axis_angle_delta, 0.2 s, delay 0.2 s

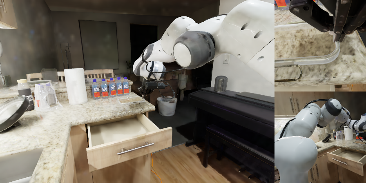R 844 -40 69, 43 7 -90, -8 -99 -11, 3. Camera 9 418 356, 87 -42 -25, -44 -90 -3

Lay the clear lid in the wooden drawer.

position: -0.3 -0.3 -0.5; rotation: -0.09 0.97 -0.24 0.6; gripper: 0.0
